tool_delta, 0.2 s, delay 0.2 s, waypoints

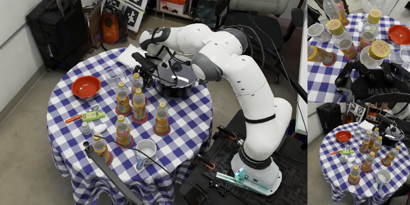R -88 1148 989, -50 76 -41, -64 -1 77, 59. Camera 1276, 0 79 61, 100 0 0

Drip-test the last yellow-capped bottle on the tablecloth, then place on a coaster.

R497497501501500501460
